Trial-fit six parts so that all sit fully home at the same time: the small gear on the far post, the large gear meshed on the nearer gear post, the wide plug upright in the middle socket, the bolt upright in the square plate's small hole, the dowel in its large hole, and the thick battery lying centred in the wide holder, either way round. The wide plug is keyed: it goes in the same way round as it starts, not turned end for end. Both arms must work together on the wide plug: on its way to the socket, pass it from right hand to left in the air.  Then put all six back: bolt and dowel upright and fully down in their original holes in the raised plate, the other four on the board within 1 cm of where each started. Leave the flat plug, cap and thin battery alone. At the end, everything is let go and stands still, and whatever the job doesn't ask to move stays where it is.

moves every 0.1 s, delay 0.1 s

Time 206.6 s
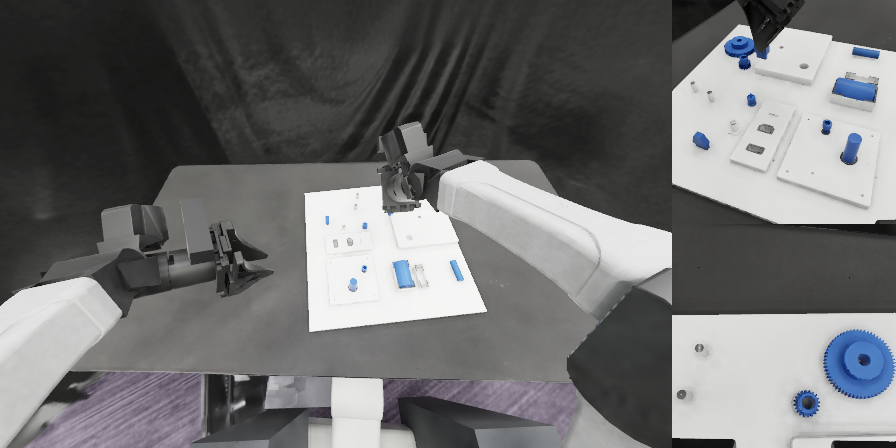C558 R530623338495579561600500508010 L463608296581543541545501411034

R525482514503495502491
R530488513501495501491
R529491515501494500491
R533492518501494500491
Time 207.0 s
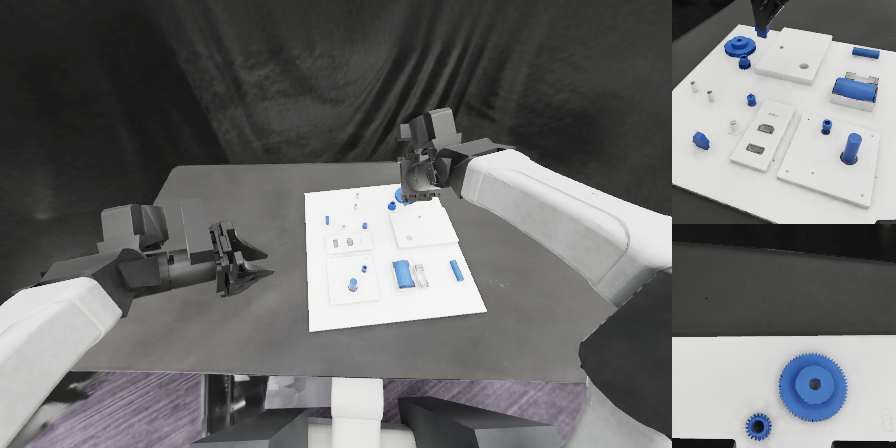C558 R540619344494577563600500509010 L463608296581543541545501411034

R524498511499495500491
R529505510497495499491
R531506510496495499491
R535505514497494500491
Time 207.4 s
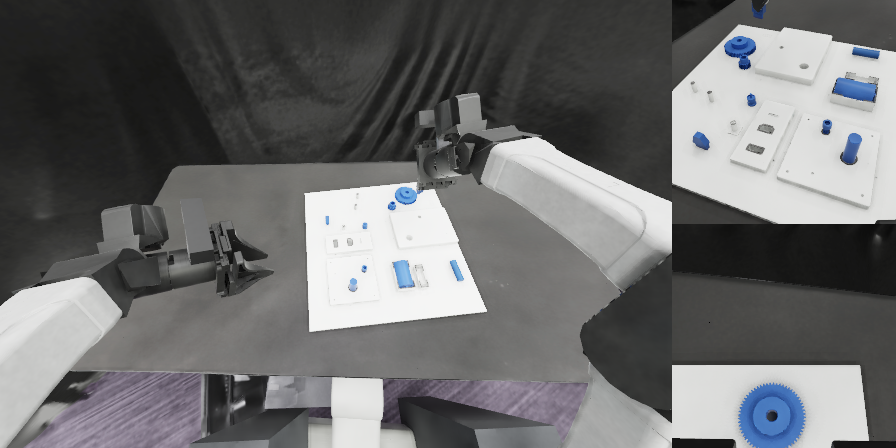C558 R549617350494576565600499510010 L463608296581543541545501411034

R528504508497495500491
R527513506497495500491
R522521504496495500491
R516522504496495500491
